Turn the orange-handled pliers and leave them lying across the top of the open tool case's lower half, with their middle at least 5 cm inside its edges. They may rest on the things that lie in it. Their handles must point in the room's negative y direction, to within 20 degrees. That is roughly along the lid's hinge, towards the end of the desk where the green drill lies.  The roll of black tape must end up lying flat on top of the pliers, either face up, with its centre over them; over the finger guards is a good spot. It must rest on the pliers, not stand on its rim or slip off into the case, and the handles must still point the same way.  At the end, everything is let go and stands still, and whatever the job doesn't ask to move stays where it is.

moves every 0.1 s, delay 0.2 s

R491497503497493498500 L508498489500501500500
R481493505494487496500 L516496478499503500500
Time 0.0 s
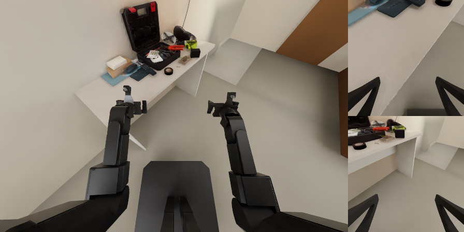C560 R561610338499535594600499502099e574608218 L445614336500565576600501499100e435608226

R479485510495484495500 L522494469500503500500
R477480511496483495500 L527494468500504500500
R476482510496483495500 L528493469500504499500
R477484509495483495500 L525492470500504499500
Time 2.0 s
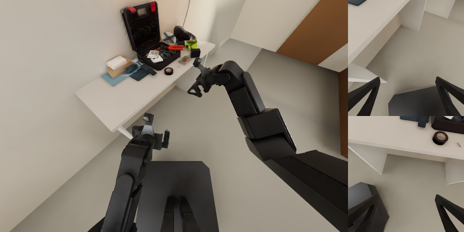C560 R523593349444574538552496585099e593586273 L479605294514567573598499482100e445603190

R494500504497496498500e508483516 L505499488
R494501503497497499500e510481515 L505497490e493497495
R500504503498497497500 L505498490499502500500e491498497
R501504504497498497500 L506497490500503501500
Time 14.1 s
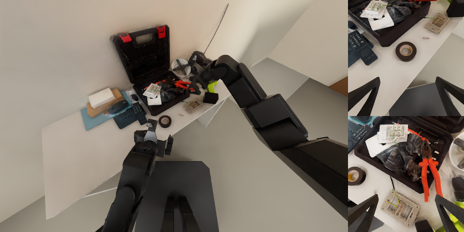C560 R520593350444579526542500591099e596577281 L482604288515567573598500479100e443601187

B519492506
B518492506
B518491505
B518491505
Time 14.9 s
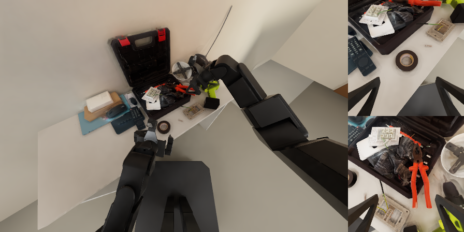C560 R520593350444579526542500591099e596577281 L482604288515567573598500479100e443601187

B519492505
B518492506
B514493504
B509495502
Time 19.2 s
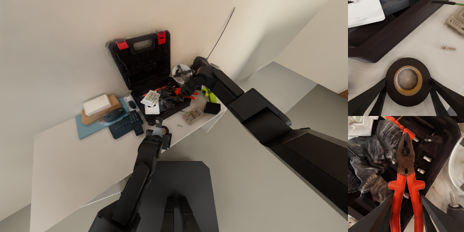C560 R511613357455586523542498591046e586575290 L483624295513576563598500481071e441605198

R496461502500494501490 L500461501502500499490
R492464505501489502490 L500449508509501498490
R489471510504486503490 L500447514514501497490
R490483510501488503490 L499459511512501497490
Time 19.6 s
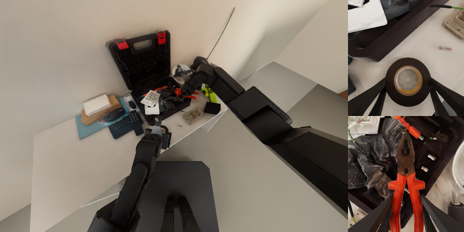C560 R511609355456588517536500593046e585573291 L483618295513577562598499480071e441606199

R492494507499489502490 L494472519508504498490
R491495507500488502490 L489481529505507499490
R491492509500489502490 L482484534505506502490
R491490510500489501490 L481490533503505502490
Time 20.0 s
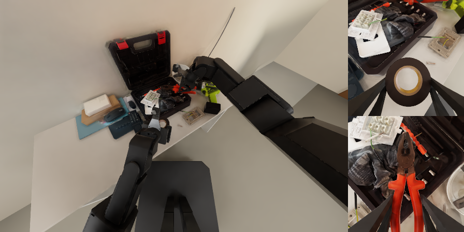C560 R507606356450586509517500599046e583566297 L484605300522569569596497473071e439607206

R492491509500490501490 L485497528500506501490
R493492509501491501490 L483497529501504502490
R496494508501494501490 L485497522501503502490
R493494509500490501490 L491500510
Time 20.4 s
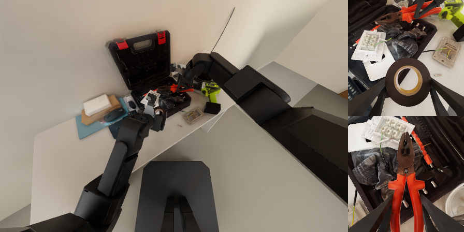C560 R503605357448585499499501600046e577559303 L480601312529566569593498463071e429607220

R490494508500484502490 L494501504
R490491510500492501490 L496500501
R494493509500498501490 L497500501
R498501504500497502490e493482507 L496500501
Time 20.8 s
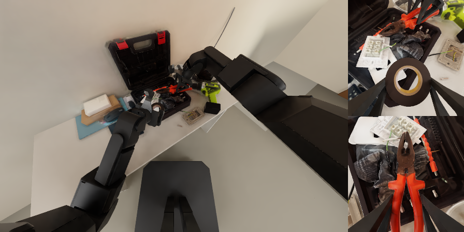C560 R501606358449585490482501598046e569552308 L478601316530567568592499461071e426606225

R502503506e491479508 L496500501
R500498507502497499490 L497500500
R498498506502497500490
R496499505500497500490
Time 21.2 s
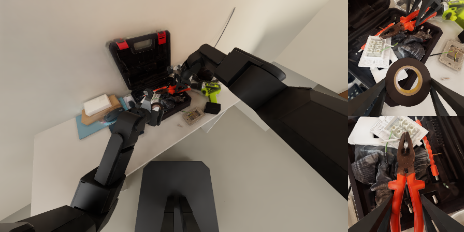C560 R500608359448584487478501598046e565546311 L477601316530566569592499461071e426606225

R495497504
R498494506 Le496499502
R499493504 Le496499502
R500493504
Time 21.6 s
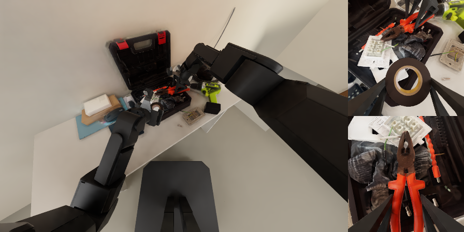C560 R499611359449585485474502597046e560542313 L477601317529566569592499462071e425606225

R499492504 L503500499
R498492504 L503500499
R499492504 L503500500
R499493504
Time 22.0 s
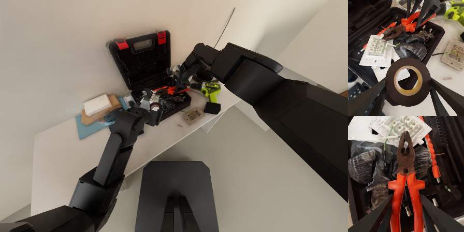C560 R499611359449585485474502597046e560542313 L476601317529567569592500462071e425605225

R499495503
R500497502
hold
hold
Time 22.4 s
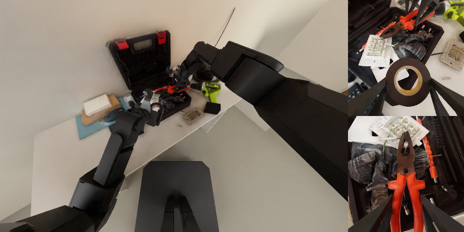C560 R499609360449585485474501597046e560541313 L477601316529567569592500462071e425605225

hold
R501503501
R501506501
R503507500
R500508498
R498509498
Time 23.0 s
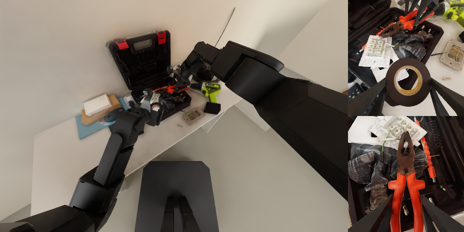C560 R499609360447584486475501597046e559541313 L477601317529567569592500461071e425605225

R499510498
R498510497
R497510497
R498510497e491496501
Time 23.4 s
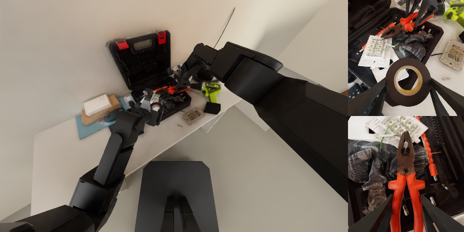C560 R499611361447584486476501597046e558541313 L477601317529567569592500461071e425605225

R499512497e490496501
R501514496501498497490
R500514496500499497490
R500500500500500500490
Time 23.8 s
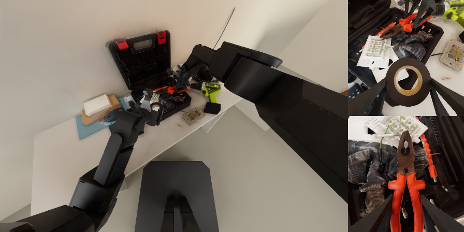C560 R499612361446583486475500597046e557539313 L477601317529567569592500461071e425605225

R500500500500500500490
R500502498
R500504498
R499503498500500500522
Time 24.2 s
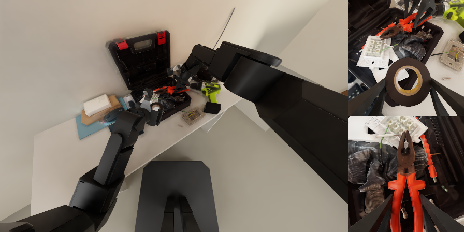C560 R498612361446583486475500597046e556539313 L477601317529567569592500461071e425605225

R500503498500500500522
R499503498500500501520
R499504497
R500503497
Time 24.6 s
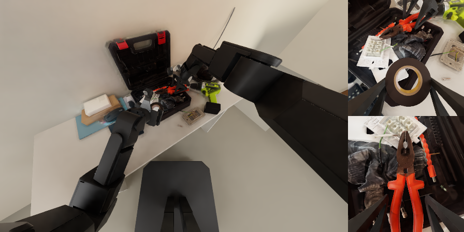C560 R498612361446583487476500597065e556539313 L477601317529567569592500461071e425605225

R500502498
R501503498e498500500
R510491500
R519478501500500497500
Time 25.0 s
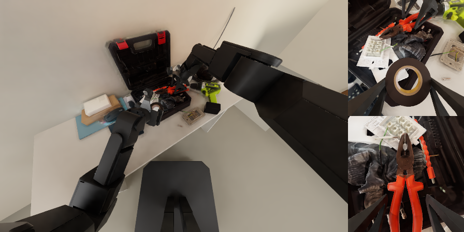C560 R497611361444582487476499597066e557539313 L477601317529567569592500461071e425605225

R516467505
R517468503501505504507 L505499514499500501490
R518472497501509504507 L511498528497500501490
R522481492501508505505 L513497534498500501490
